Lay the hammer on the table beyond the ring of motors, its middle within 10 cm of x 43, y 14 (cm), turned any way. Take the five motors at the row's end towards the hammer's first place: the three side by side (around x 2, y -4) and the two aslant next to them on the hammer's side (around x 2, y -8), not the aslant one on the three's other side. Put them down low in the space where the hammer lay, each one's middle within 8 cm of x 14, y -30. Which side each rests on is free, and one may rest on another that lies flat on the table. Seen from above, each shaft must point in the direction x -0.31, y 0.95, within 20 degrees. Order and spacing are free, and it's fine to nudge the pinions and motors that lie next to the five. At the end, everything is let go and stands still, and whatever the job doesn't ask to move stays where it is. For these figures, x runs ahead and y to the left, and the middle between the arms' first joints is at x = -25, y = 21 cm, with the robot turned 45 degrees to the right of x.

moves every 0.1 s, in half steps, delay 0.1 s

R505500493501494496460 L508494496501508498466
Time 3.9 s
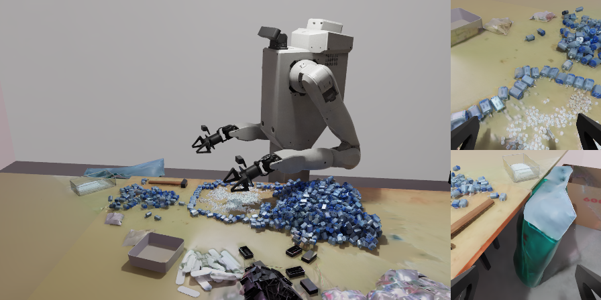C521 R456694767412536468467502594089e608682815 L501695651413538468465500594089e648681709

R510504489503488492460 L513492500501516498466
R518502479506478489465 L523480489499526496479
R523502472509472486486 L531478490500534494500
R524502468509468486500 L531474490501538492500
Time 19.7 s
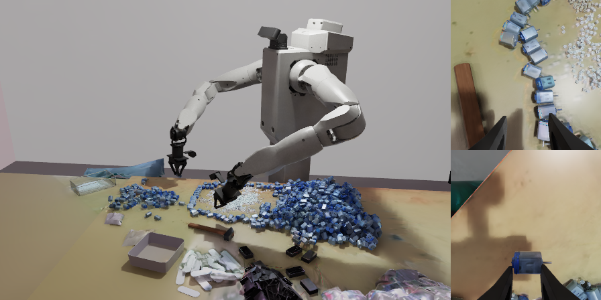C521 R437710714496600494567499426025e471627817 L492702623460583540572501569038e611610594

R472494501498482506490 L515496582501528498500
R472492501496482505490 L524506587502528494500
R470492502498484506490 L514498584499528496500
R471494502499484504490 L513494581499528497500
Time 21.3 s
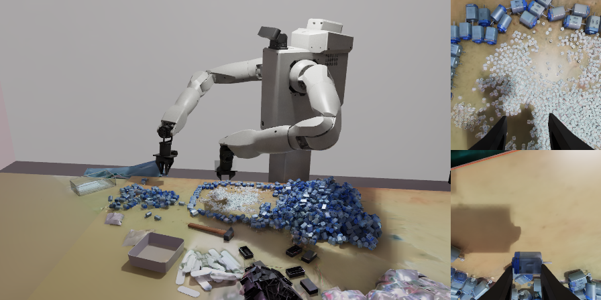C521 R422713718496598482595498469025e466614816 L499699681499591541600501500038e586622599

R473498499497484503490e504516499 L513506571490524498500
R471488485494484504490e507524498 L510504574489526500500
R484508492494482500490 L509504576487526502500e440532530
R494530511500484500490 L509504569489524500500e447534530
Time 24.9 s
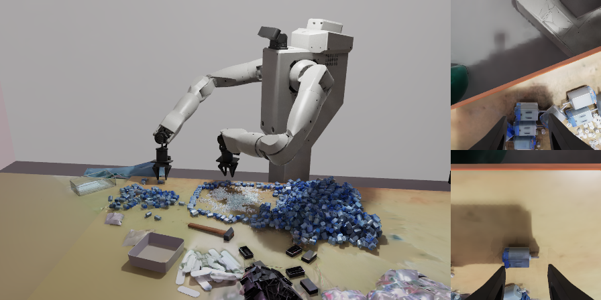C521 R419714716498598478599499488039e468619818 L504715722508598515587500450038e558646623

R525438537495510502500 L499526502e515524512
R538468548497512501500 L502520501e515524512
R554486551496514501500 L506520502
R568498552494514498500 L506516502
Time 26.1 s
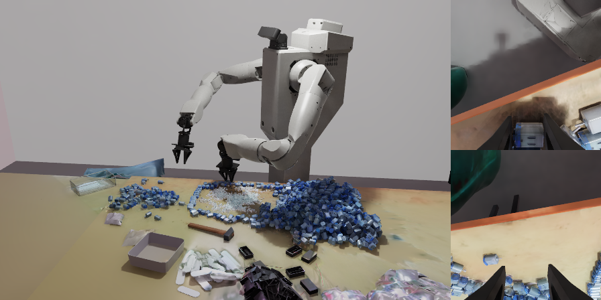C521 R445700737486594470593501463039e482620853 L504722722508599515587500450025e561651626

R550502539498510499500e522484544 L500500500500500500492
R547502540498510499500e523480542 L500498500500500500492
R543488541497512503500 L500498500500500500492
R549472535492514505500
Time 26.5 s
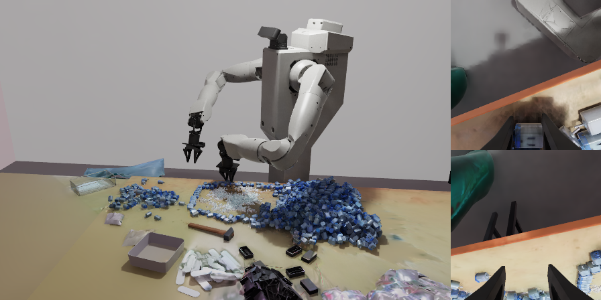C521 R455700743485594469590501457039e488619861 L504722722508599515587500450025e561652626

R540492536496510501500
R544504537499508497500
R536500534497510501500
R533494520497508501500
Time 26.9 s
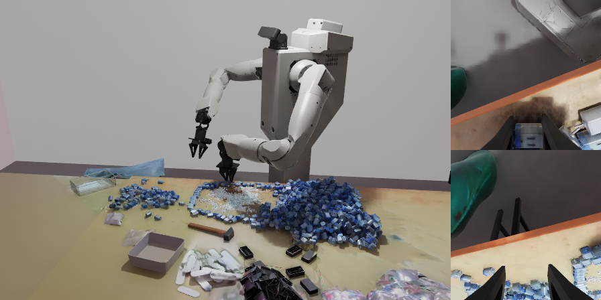C521 R462699749481593468587501451039e493617868 L504722722508599515587500450025e561652626

R516498514 L500488500
R500500506 L500476500
R497498503 L499480502500500500475
R497500501 L495478502
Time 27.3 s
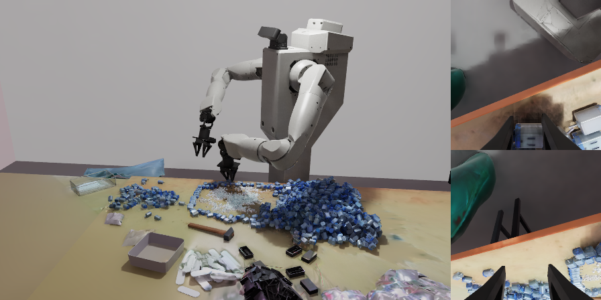C521 R465698751481593468586500449039e495617871 L505719723509598515586500449025e560651626

L496480501
L497480501
L498480499
L497482497
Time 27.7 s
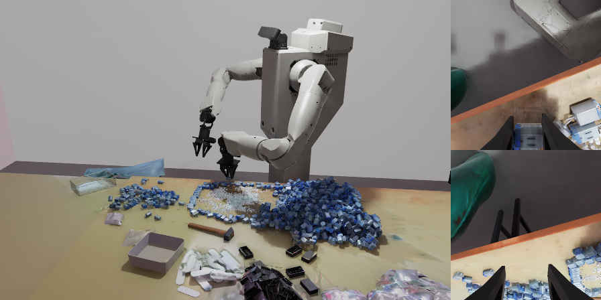C521 R465698751481593468586500449039e495617871 L505717723509598515586500449025e560650625

L496482499
L496482499
L497486501
L498492499
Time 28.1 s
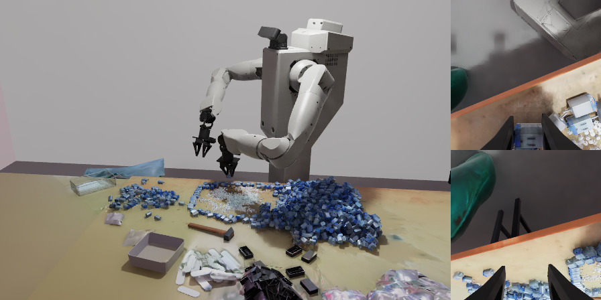C521 R465698751481593468586500449039e495617871 L505714723509598515586500449025e559649625

hold
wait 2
L479494494500496500490
L458492487500494500490
L433490478499490502490
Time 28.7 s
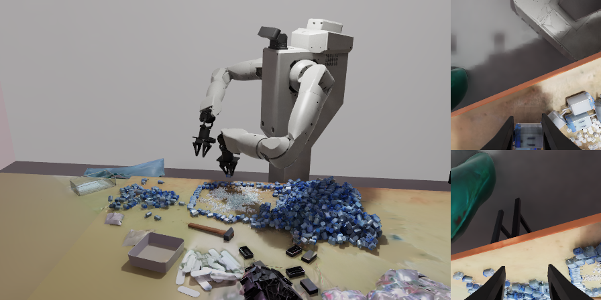C521 R465698751481593468586500449039e495617871 L503713721510598515588499452025e558649625

L424490475499488502490
L431490479501490503490
L431492479500490500490
L429492479500490500490
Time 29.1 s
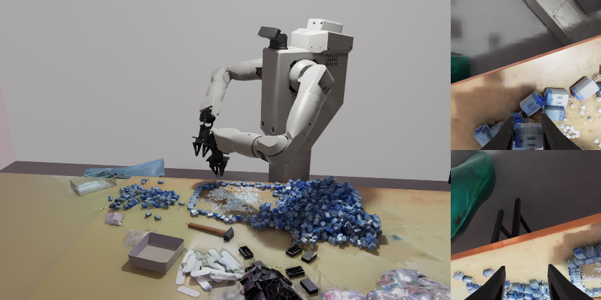C521 R465698751481593468586500449039e495617871 L489711716508598516591500459025e555647626

L429492479499490502490
R514498497 L428492482499490502490
R528496493503500497500 L427494484500490500490
R538498490504498495500 L428496487500492500490
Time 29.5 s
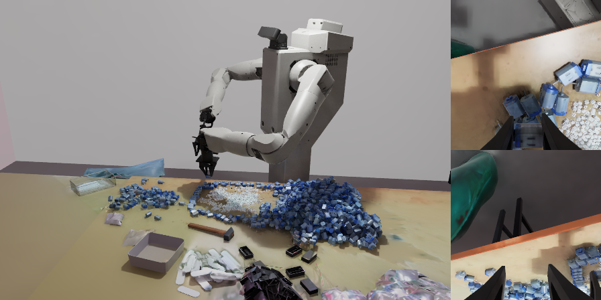C521 R465698751480593469585501448039e495617870 L475710712506599516594499466025e549646629

R556498480506498494500 L425496490500492500490
R568498471508498495500 L424498494500492500490
R579498463508496490500 L425500494501492503490
R569500450507496492500 L426502499501494503490
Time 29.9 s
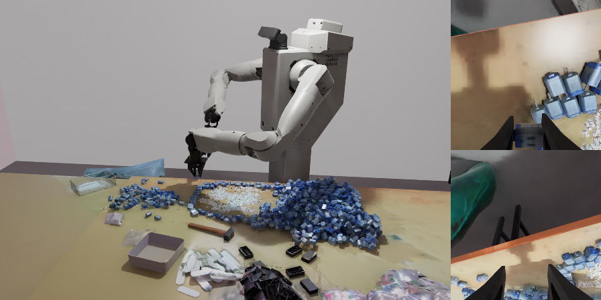C521 R475697748483595475585501448039e492620866 L461710709505599516596499472025e543645634

R555504441509496493500 L425506501500494500490
R553504436509496493500 L425506503500494500490
R547504430507496492500 L424504509502494501490
R537506428508498495500 L422506510501494503490
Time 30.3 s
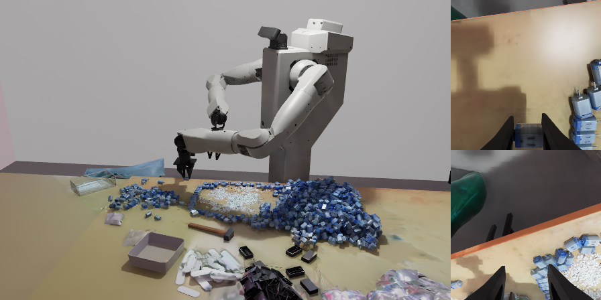C521 R485698737488597481586501448039e486626854 L447711709505598517597499476025e535645642

R531506431508498495500 L424508509499494502490
R532504424506496494500 L430512511500494500490
R528502423506498494500 L429512513502494501490
R525502426506498496500 L436512511501494503490
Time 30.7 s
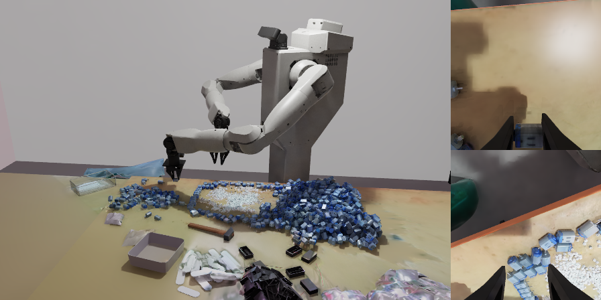C521 R491700725492599488586500448039e480632838 L433714709504599517598499481025e528644651

R527504425506498496500 L461520509499492502490
R525508430508498496500 L481526506500490500490
R524510434506498496500 L492530504500490500490
R516502457 L497522503500492500490
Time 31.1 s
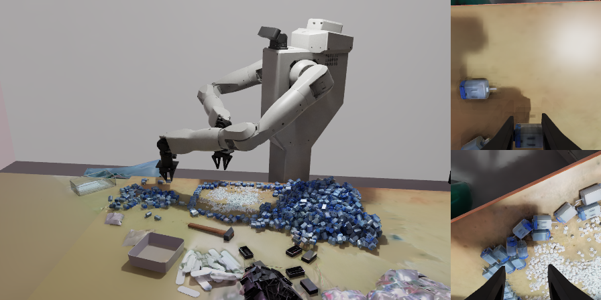C521 R495702712495600492586500449039e476635824 L427717711502599517599500487025e524644658

R508514477 L503518503
R503528492503500499500 L500514500
R501534496 L498510499
R508528495 L498510499
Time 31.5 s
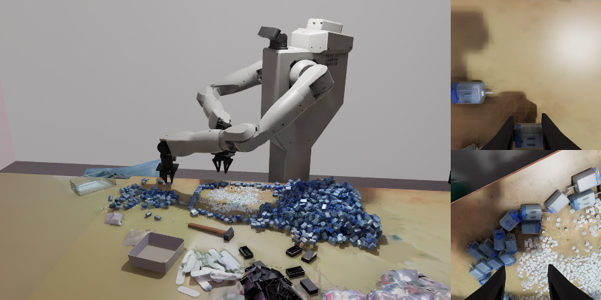C521 R494706709495600493586501448039e476636818 L427719710502599517599500489025e524645659

R511522493 L499508502
R510514495 L499506504
R505512498 L499506502
R504514499 L499506502
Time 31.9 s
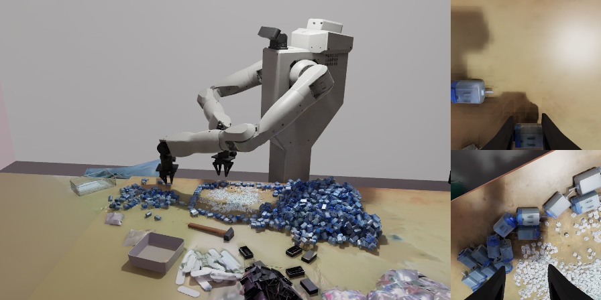C521 R495708708496600493586500449039e476638817 L427720710502599517599500489025e524645659

R504518499 L499508502
R506520500 L499508502
R508514501 L501506503
R506506500 L502504501500502500515
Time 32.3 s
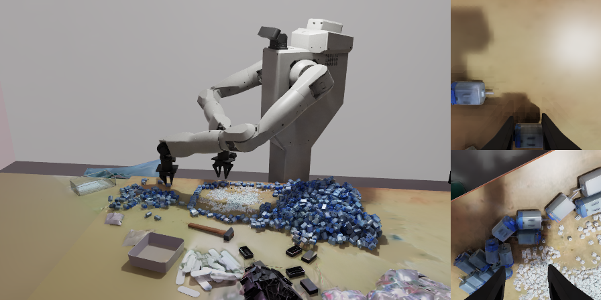C521 R495711708496600493586500448039e477639817 L427721710502599517599500489025e524645660

R504502499 L500502500500502500515
R504502499 L500502500500500500514
R504502499e506510500
R504502499
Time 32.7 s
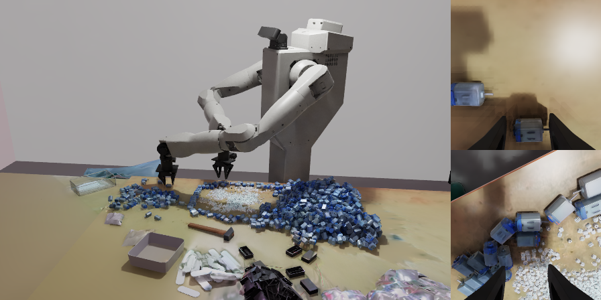C521 R496712708496600493586500449039e477640817 L427721710502599517599500489039e524645660

R504502501
hold
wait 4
R499508497499496502500 L500478500
R501518496497494501500 L499456502
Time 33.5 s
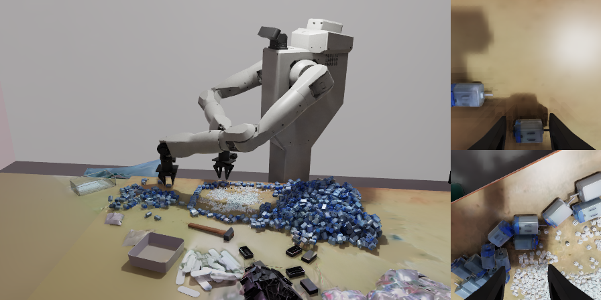C521 R496712708495600493586501450039e478641817 L427721710502599517599500489039e524645659

R503526497 L508438490502508501500
R506532502 L512428472501514503500
R504528501 L512436462501512503500
R504524501 L523460449502518501500
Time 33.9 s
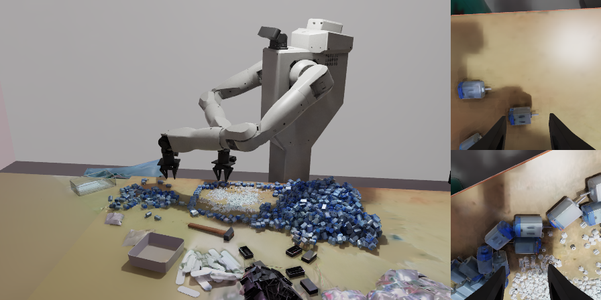C521 R495716708495600492587500451039e479643817 L430709709503598518598500482039e526642653

R504522501 L538478441505526498500
R504518501 L535488451503522497500
R504514501 L535490445501520498500
R506514502 L540486442503526499500
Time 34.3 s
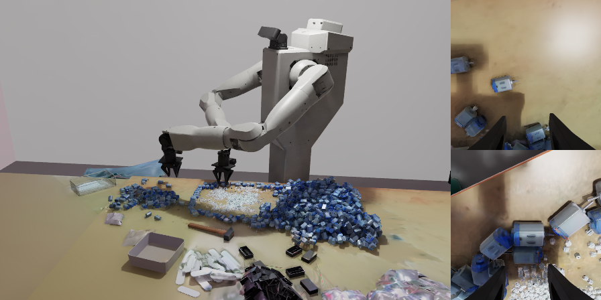C521 R496719707495600492587500451039e480644817 L437705698507598520593501464039e531639642

R503512503 L536488458503524499500
R503508503502500501479 L535488451503522499500
R503506503502500501479 L540488442503528497500
R502502501500500500488 L534486453503522497500
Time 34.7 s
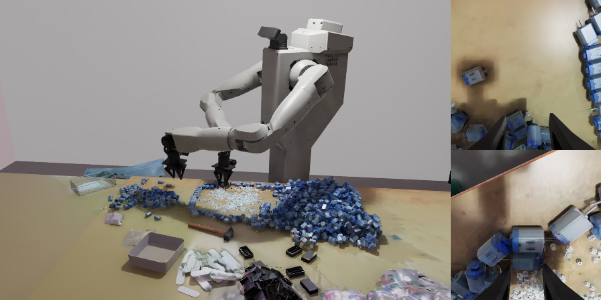C521 R496720707495600492587501451023e480644817 L444704691511597521586501449039e535638635

R502504501501500498495 L532486446501520498500e520472456
R501502503501500498495 L540484442501526498500e524466451
R501502503500500500495 L531480456503522499500
R499502502500500500505 L530480447503522499500
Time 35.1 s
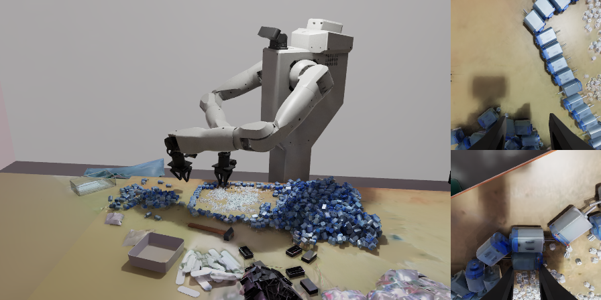C521 R496720707495600492587501451023e480644816 L451703682516597520577500436039e540634627

L532482446501524498500
L533484455501522498500
R502490501500500500490 L526486458501518498500e514464467
R502482501 L522490468501516498500e508462471
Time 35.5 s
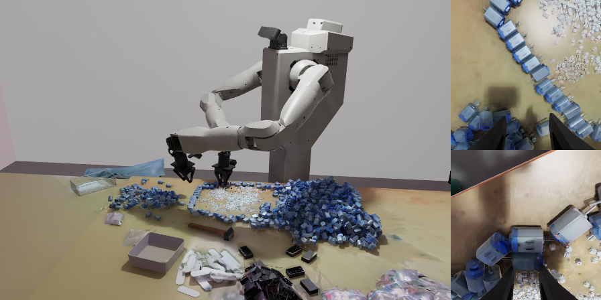C521 R496720707495600492587500451023e480644816 L457700673521596519567500426039e544630622

R500480500 L511486474500510500500
R499476497 L498482487
R494474498 L499490496
R492474497 L502496501e494478494
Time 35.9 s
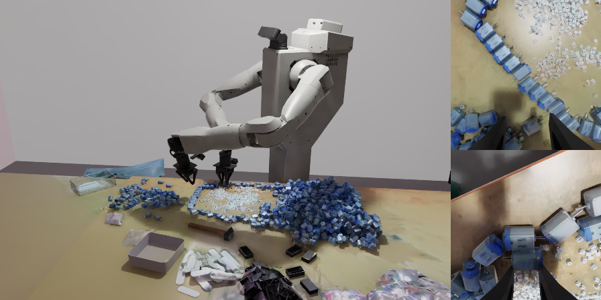C521 R498718708497600493587500452023e480644816 L458700670522596517564499423039e544626619

R492476497 L501496503e492474493
R492476497 L497492497
R494476498 L494492498
R492476497 L503502499
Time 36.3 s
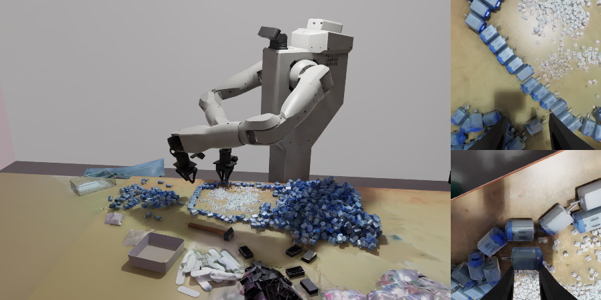C521 R498715708497600493588500452023e479642816 L458698671521596518563501423039e544624618

R492482499 L504506499
R492488499 L503504499
R494492500
R494494498
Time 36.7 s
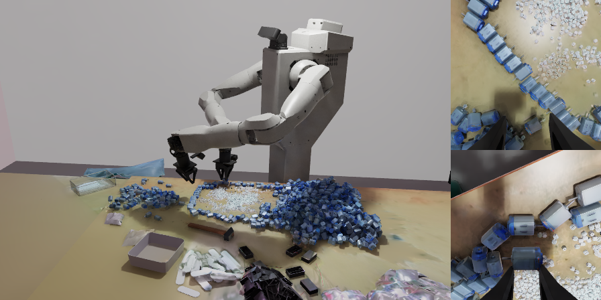C521 R497714708496600493588500452023e478642817 L458699670522596517563500423039e544624618

R494492498
R496494499
R498496499
hold
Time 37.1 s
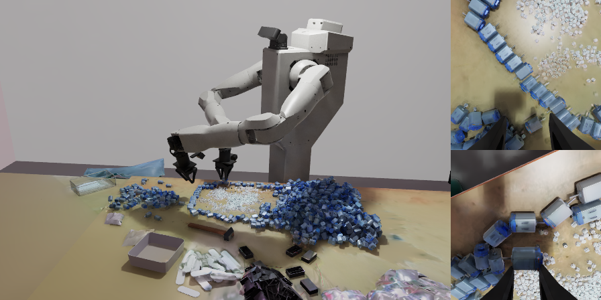C521 R497713708496600493588500452023e478641817 L458699670522596518563500423039e544624618

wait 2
R494500500501510498490
R487498502503518499490
R474496501503528497490
R468498501505536498490
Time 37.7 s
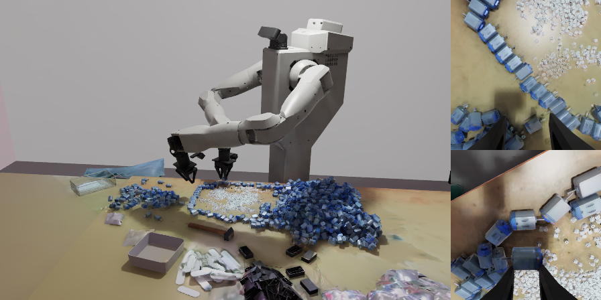C521 R495712708497600495582500443023e478641817 L458699670522596518563500423039e544624618

R464498500505540498490
R467500499504540495490e511518498
R468500499504540495490e513520498 Le496490499
R472506501505542493490 Le496490499
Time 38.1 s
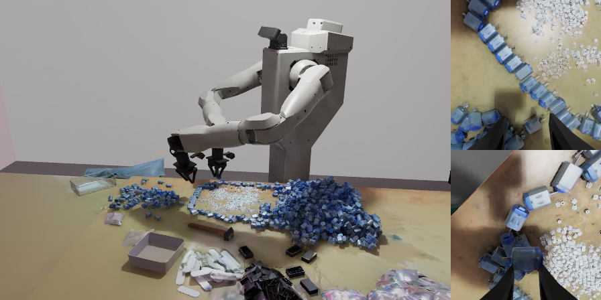C521 R485708707496600497561500421023e479642816 L458699671522596518563500423039e544623618

R481510506505540493490 L498496499
R477504500503540492490 L496496499
R472498496502538494490
R469500497502540494490
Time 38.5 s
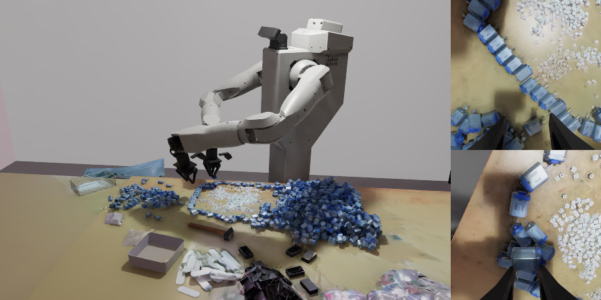C521 R480709708501600500537500407023e480643816 L459699671522596518563500423039e543623618

R473504499503540492490e495492496
R475504499501540492490e492490497
R470502502502538494490
R462494499499540496490
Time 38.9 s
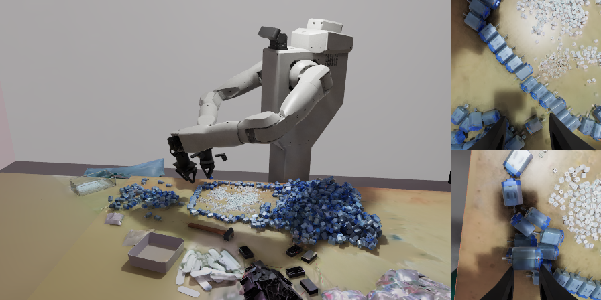C521 R476710709507600501509500400023e479643816 L458699670522596518563500423039e543622618

R462496499499540496490
R467502503500540494490
R469508508501540492490e499496508
R471510511501540492490e498496510
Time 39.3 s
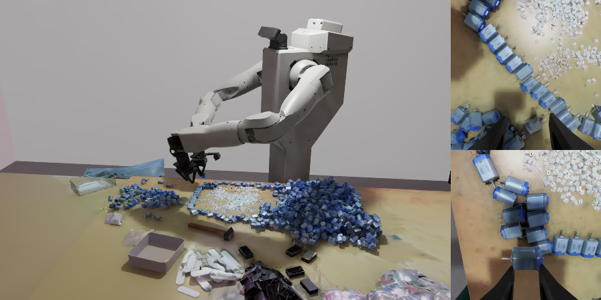C521 R468708708511599497478500403023e479643816 L458699670522596518563500423039e543622618

R462506512499542496490
R458504510498542495490
R460506511496540494490
R465512515498540493490
